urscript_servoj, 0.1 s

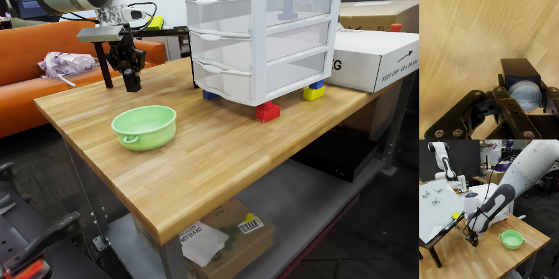R joints 24 42 -2 -100 1 146 4, 635 252 79, 8 1 -100, -28 96 -1, 36. Camera 105 -477 321, 67 55 -49, 59 -80 -9
servoj([0.4166, 0.7348, -0.0410, -1.7453, 0.0234, 2.5557, 0.0690])
rq_move(150)

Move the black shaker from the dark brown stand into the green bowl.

servoj([0.3721, 0.5417, -0.0367, -1.9539, 0.0361, 2.5403, 0.0022])
rq_move(255)
